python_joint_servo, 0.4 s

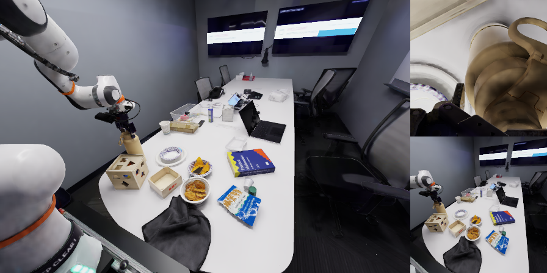R joints 40 24 -6 -117 2 142 37, 494 335 213, 0 -1 -100, 9 100 -1, 87. Camera 32 -413 641, 76 38 -52, 42 -91 -5
arm.servo_j([0.698, 0.425, -0.103, -2.048, 0.041, 2.480, 0.640])
arm.gripper.move(0.087)

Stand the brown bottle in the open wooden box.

arm.servo_j([0.700, 0.425, -0.106, -2.048, 0.042, 2.481, 0.639])
arm.gripper.move(0.044)
